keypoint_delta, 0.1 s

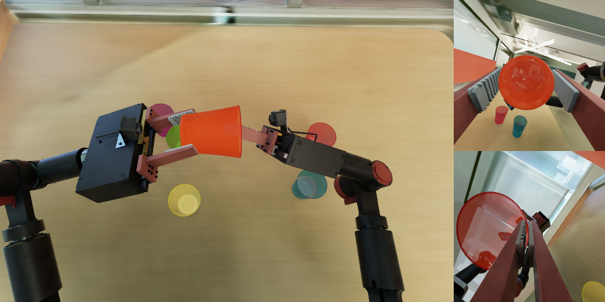R 24 361 167, -95 -27 18, -15 85 51, 3. L -44 330 145, 93 -34 14, 5 -26 -96, 58. Camera 682, 4 94 34, 100 -4 0

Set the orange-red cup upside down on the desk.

R500500500504479487496521513 L500500500498511540502489460
